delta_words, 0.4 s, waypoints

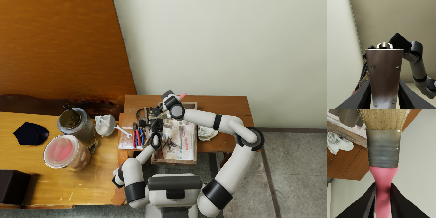R 31 817 547, 14 87 46, -57 -31 76, 17. L -54 882 496, 13 -99 1, 2 -1 -100, 31. Camera 1278, -2 85 53, 100 3 0

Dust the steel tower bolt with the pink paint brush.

R right 22 down 8 near 2 tipnear 1 ccw 1 close 17 L right 0 tipaway 0 close 31
